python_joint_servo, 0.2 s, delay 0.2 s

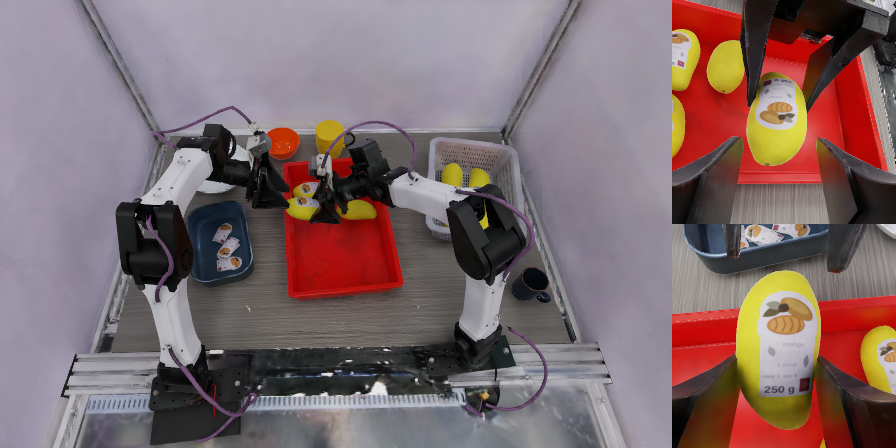R joints 27 108 74 -7 -50 -33, 364 14 145, 8 91 -41, 100 -9 -1, 53. L joints -10 119 102 -60 74 59, 382 79 193, -12 -95 -27, -95 3 30, 58. Camera -162 21 923, 52 -6 -85, -11 -99 0
right.servo_j([0.463, 1.888, 1.296, -0.117, -0.875, -0.574])
right.gripper.move(0.053)
left.servo_j([-0.181, 2.085, 1.783, -1.050, 1.285, 1.027])
left.gripper.move(0.058)

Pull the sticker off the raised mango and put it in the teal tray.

right.gripper.move(0.013)
left.servo_j([-0.249, 2.059, 1.673, -0.772, 1.256, 0.820])
